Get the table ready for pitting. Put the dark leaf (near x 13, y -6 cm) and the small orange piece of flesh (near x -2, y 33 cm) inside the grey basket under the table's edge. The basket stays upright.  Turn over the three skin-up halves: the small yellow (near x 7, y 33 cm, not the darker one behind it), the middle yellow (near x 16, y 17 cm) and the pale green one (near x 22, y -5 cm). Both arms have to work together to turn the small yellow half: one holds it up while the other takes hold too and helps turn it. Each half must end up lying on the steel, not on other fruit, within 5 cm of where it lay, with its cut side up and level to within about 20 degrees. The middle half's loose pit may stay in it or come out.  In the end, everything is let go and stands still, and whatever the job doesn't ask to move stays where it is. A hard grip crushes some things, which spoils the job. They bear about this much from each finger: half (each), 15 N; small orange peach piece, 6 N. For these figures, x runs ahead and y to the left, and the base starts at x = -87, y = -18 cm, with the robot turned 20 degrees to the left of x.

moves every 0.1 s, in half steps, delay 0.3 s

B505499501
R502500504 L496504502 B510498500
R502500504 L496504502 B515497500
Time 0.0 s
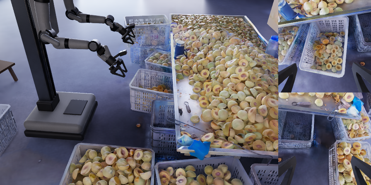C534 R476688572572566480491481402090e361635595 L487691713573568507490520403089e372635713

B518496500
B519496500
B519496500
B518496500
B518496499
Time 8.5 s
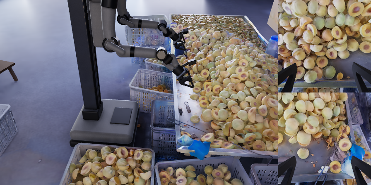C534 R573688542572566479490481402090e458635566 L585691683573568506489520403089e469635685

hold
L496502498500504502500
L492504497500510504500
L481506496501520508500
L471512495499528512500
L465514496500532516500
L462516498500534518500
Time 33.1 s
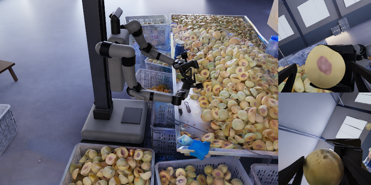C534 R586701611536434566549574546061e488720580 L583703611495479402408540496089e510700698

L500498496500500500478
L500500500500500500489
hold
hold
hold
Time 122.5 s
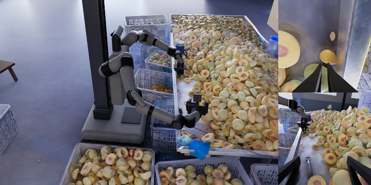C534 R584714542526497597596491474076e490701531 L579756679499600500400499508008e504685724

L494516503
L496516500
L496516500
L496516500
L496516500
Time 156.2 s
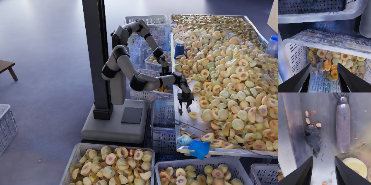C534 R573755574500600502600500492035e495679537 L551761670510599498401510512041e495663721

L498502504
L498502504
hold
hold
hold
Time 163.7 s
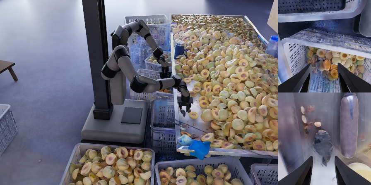C534 R572762572500600500600500492035e496683537 L551761670510600499401510511041e495662721

R502514500
R502512498
R502510496
R504508496
R504510496
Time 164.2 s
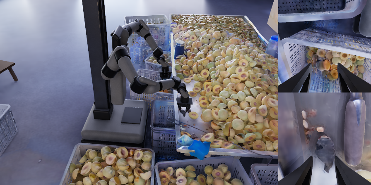C534 R571764573500600500600500492035e496684537 L551761670510600499401510511041e495662721

R502510496
R502510496
R502512496
R500512496
R500500500
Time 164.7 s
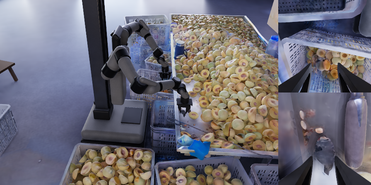C534 R572765573500600500600500491035e496685537 L551761670510600499401510511041e495662721

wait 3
R500502498
R500504498
R500504498500500500495
R500504498500500500495
R500504500500498500495
R500504500500498500495
R500504498500500500495
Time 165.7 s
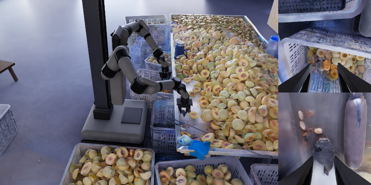C534 R572765573500600500600500491031e496685537 L551761670510600499401510511041e495662721

R500504500500500500495
R500504500500500500495
R500504500500500500495
R500504500500500500495
R500504500500500500495
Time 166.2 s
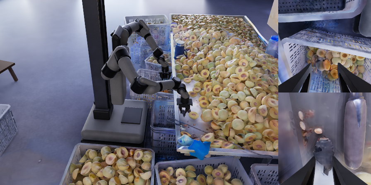C534 R572765573501600500600499491026e496685537 L551761670510600499401510511041e495662721

R500504498500500500495
R500504500500500500495
R498506498500500502495
R498506498500500500495
R500506498500500500508
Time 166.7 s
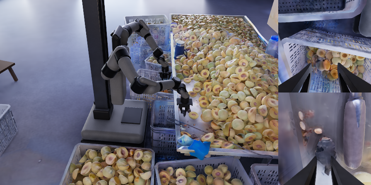C534 R572765573501600500600499491021e496685537 L551761670510600499401510511041e495662721

R500506498
R498506500500500502508
R498506498
R500504498
R500504498
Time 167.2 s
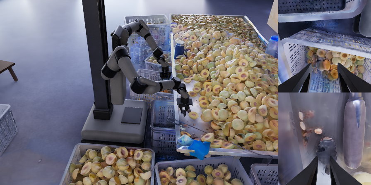C534 R572765573501600500600499491019e496685537 L551761670510600499401510511041e495662721

R500504498
R500504498
R494504499500500500490
R490504499
R484504502500500502485
R480506502500500502492
R482506500
R488506499
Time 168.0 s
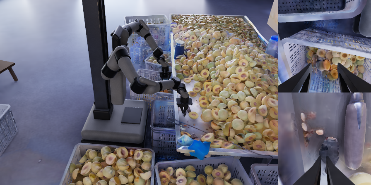C534 R571765573501600500600499492000e496684537 L551761670510600499401510511041e495662721

R492498501
R492492499
R499482494500502502537
R507472491502502502537
R515468490502502500528
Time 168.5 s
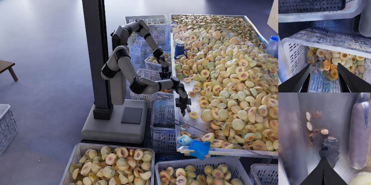C534 R569765573501600500600499493000e495684536 L551761670510600499401510511041e495662721

R511470491500500502509
R509480495
R508486499
R506490501
R506490501
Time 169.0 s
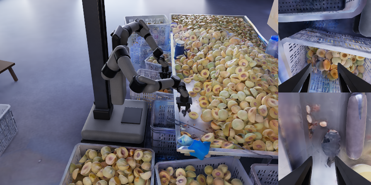C534 R570761571499600500600501492037e495682536 L551761671510600499401510511041e495662721

R506490501
R506490501
R504492502
R502496502
hold
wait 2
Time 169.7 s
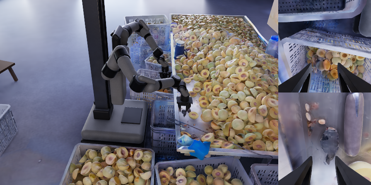C534 R571760571499600500600501492037e495681536 L551761671510600499401510511041e495662721

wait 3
R500504502500500500473
R502504502500500500473
R506506503500502498486
R509510507
R509514509
R511514505
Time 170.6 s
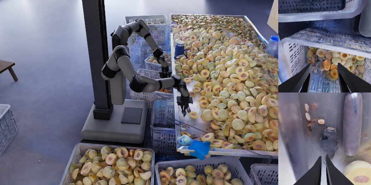C534 R571760571500600500600500492007e495681536 L551761671510600499401510511041e495662721

R508518501
R506520499
R504518500
R504516500
R504516500
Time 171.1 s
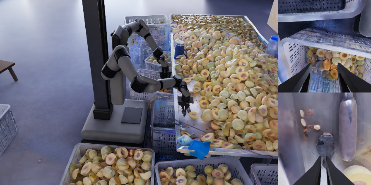C534 R573762573499600500600501491008e497683537 L551761671510600499401510511041e495662721

R502516500
R502514500
R502514498
R502514498
R502514498
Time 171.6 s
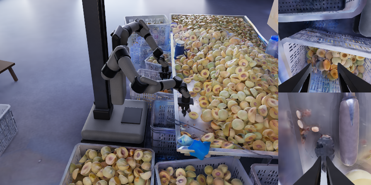C534 R573764573499600500600501491008e497684538 L551761671510600499401510511041e495662721

R502514500
R502516500
R502516500
R500518500
R498518500
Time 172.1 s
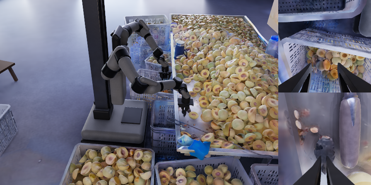C534 R573765573500600500600500491008e497685538 L551761671510600499401510511041e495662721

R500518500
R500520498
R500500500
R500500500
hold
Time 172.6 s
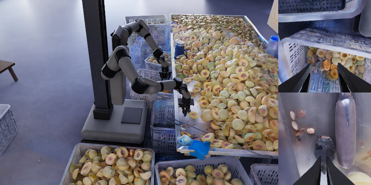C534 R574765573501600501600499491008e498685538 L551761671510600499401510511041e495662721

R498506500
R498508500
R498508500
R494508501
R488506501
R482506502
R480506500
R489506493
R495506494
R498496496
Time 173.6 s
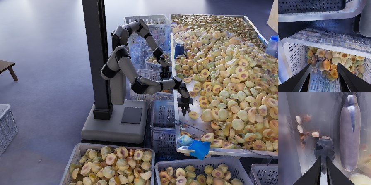C534 R572765574501600500600499492008e497685538 L551761671510600499401510511041e495662721

R498488496
R500482480500502500529
R506476467500502500529
R505486473500502500516
R503494488
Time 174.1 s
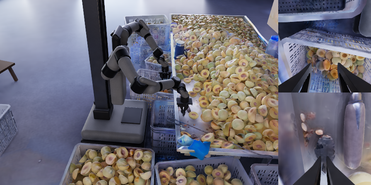C534 R571764573501600500600499492021e496684537 L551761671510600499401510511041e495662721

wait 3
R500506500
R500510500
R500514504502498500500
R502516502
R500516500
R500514500
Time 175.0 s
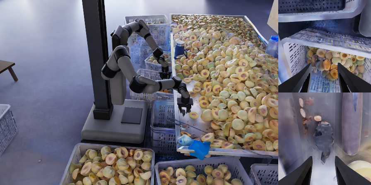C534 R572762570500600500600500492036e495683536 L551761671510600499401510511041e495662721

R502514502
R502514502
R500514502
R500512502
R500512502
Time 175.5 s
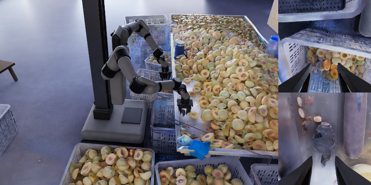C534 R572765569500600501600500491036e495684536 L551761671510600499401510511041e495662721

R502512502
R502512502
R502512502
R500500500
hold
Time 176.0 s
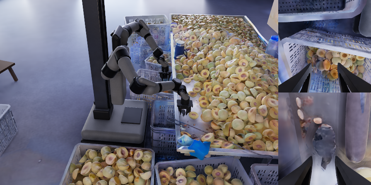C534 R571766570500600501600500491036e495684536 L551761671510600499401510511041e495662721

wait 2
R500504502
R500506502
R502504500500500500495
R502504500500500500495
R500504498500500500495
R498504498500500500495
R498504500500500500495
R500504500500500500495
R500504500500500500495
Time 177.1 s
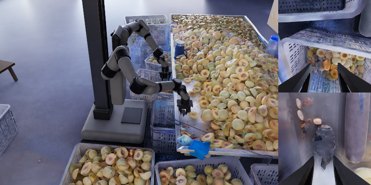C534 R572766570500600501600500492028e495684536 L551761671510600499401510511041e495662721

R500504498500500500495
R500502500500500500495
R500502500500500500495
R500504500500500500495
R500504500500500500508
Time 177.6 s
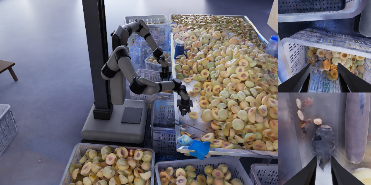C534 R572766570500600501600500492023e495684536 L551761671510600499401510511041e495662721

hold
hold
hold
hold
hold
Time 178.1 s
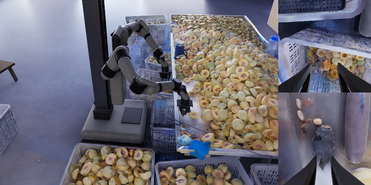C534 R572766570500600501600500492023e495683536 L551761671510600499401510511041e495662721

hold
R500492500
R500482498
R500460500
R502440498
R504422500
R500420502
R476436515500506498500
R455448527500508496500
R451464532500506496500
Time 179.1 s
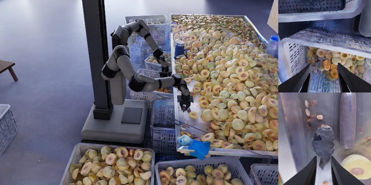C534 R571753570500600501600500493023e493678535 L551761671510600499401510511041e495662721

R456482523498506498500
R466490516498506498500
R473490513500506498500
R477490513
R483492508
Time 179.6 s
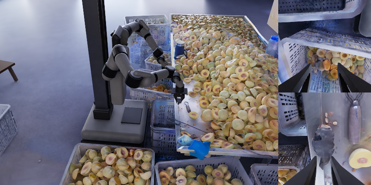C534 R561746577503600500599497487023e489672533 L551761671510600499401510511041e495662721

R487494508498504498500
R489492505
R485494510
R487494508
R487494506
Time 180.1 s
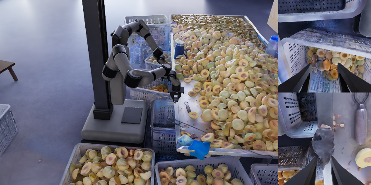C534 R557745580505600500599495485023e487672533 L551761671510600499401510511041e495662721

R490494503
R494496501
R498496498
R498496498
R498496498
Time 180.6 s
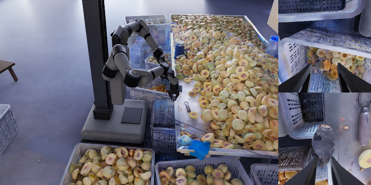C534 R555744581505600500599495485023e487671533 L551761671510600499401510511041e495662721

hold
hold
hold
hold
R491512511500502498500
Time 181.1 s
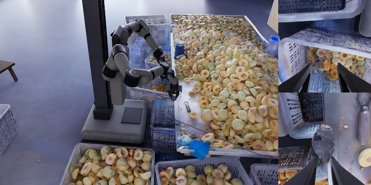C534 R555743581505600500599495485023e487672533 L551761671510600499401510511041e495662721

R484520522499504494500
R474534539501502492500
R463548550501502494500
R462548551501500494500
R467550548501500494500
R473554543501502492500e523550511
R471558546501500494500e524554513
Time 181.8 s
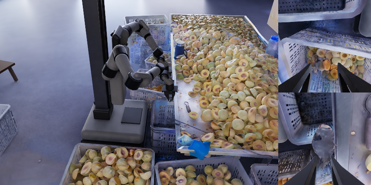C534 R548750589512599498597487481022e489678533 L551761671510600499401510511041e495662721

R480562535502500496500
R490572521
R492576515
R499576508
R503576508e508534513
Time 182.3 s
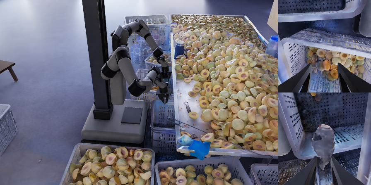C534 R543764597517598498596483480022e494690536 L551761671510600499401510511041e495662721

R505578506e508530513
R502550504
R505550507502500502500
R509564507
R508580503502500504500
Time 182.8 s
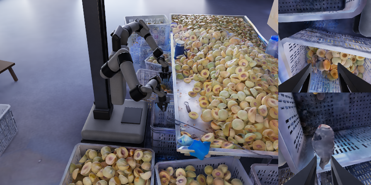C534 R542781596516599497596484479022e495700538 L551761671510600499401510511041e495662721

R503552506
R505550506
R509564509502498502500
R507580505501498506500
R503552508
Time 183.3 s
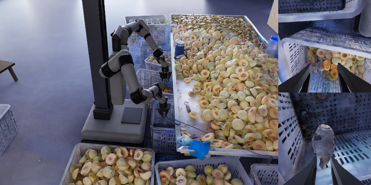C534 R544794597515599499597485479022e496707541 L551761671510600499401510511041e495662721

R503550512
R507564509502498504500
R504580504
R501552508
R504550514504500502500
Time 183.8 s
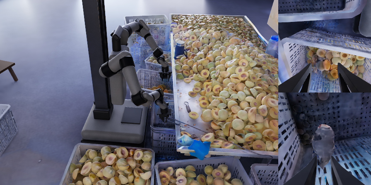C534 R546810596511599498597489479022e497714546 L551761671510600499401510511041e495662721

R511562511504500502500
R506578503500500504500
R497554506
R500550514
R508562513504498502500
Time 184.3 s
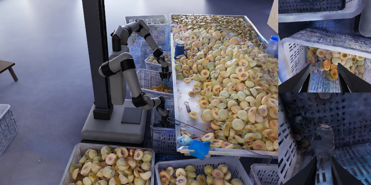C534 R547826595508600498597491479022e497722552 L551761671510600499401510511041e495662721

R505576506
R491554509
R494546515
R504546514502498502500
R501546508
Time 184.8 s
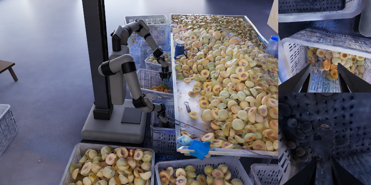C534 R547840595506600498597493479022e498729560 L551761671510600499401510511041e495662721

R493540511
R495532513
R497524510
R497522508
R499520508
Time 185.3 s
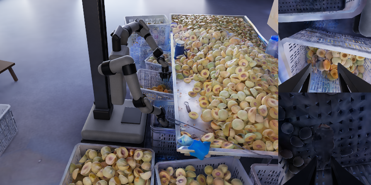C534 R548849596506600499598494479022e498733566 L551761671510600499401510511041e495662721

R499520508
R499518508
R497520508
R497516508
R495510509
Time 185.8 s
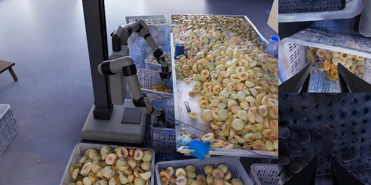C534 R548852596506600499598494479022e498735570 L551761671510600499401510511041e495662721

R497506508
R499504506
R499504506
R498504504
R498504504
R498504502
hold
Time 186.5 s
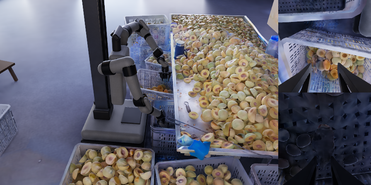C534 R548854597506600500598494479022e498736572 L551761671510600499401510511041e495662721

hold
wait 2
R500502498500500500527
R500502500500500500527
R500502498500500502515
hold
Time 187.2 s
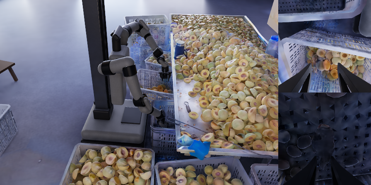C534 R548854597506600500598494479033e498736572 L551761671510600499401510511041e495662721

hold
hold
hold
hold
hold
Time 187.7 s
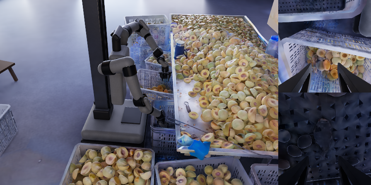C534 R548854597505600500598495479048e498735570 L551761671510600499401510511041e495662721

R500484502
R498468500
R500432496500500498500
R498408482
R503390477496502496500
R503386475495502494500
R496384482497500494500
R490386483497500494500
